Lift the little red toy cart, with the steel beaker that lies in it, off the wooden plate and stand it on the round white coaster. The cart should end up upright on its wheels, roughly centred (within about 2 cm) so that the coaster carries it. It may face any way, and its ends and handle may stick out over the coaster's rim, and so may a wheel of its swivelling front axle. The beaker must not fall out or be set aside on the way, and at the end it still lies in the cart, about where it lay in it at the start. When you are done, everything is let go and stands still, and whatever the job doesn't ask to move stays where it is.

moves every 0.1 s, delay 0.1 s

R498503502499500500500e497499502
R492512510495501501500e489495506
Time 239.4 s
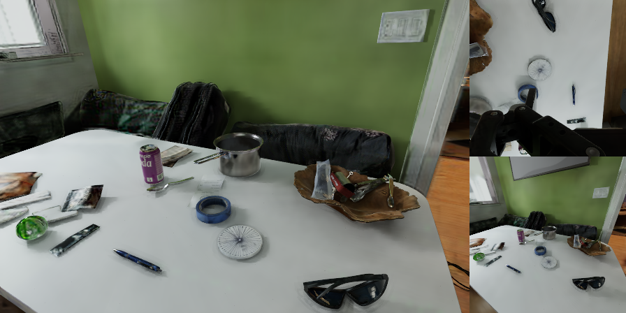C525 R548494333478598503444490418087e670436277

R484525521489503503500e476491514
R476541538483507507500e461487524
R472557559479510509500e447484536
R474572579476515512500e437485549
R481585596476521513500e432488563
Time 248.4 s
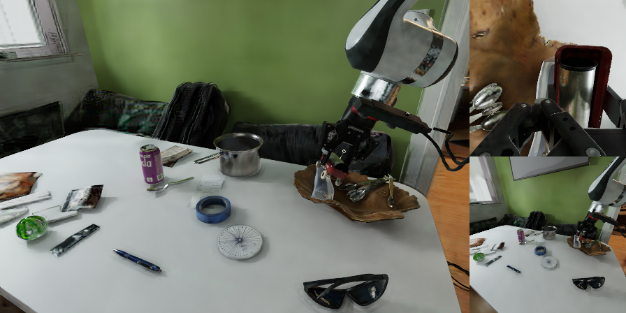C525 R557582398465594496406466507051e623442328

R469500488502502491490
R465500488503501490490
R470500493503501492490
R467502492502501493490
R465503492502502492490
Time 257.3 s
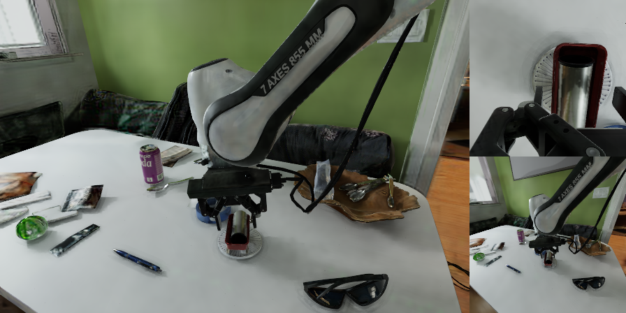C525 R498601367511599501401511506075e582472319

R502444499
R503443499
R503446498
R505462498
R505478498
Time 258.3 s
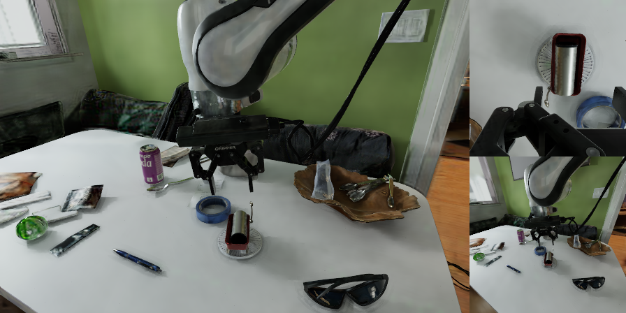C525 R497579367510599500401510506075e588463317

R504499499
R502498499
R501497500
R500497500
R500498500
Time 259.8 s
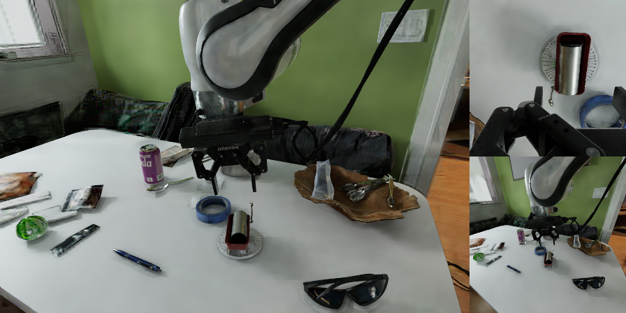C525 R498579367511599502401511506075e588462316

hold
hold
hold
hold
hold
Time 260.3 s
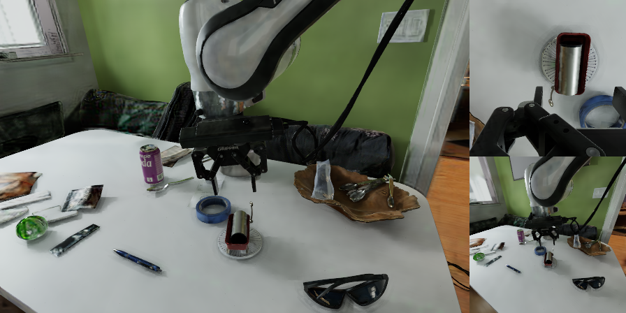C525 R498579366511599502401511506075e588462316

hold
hold
hold
hold
hold
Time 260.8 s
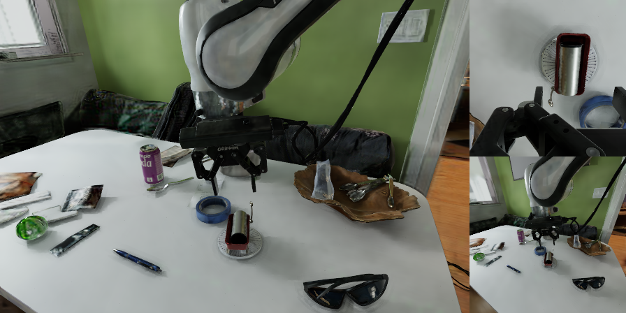C525 R498579366511599502401511506075e588462316

done
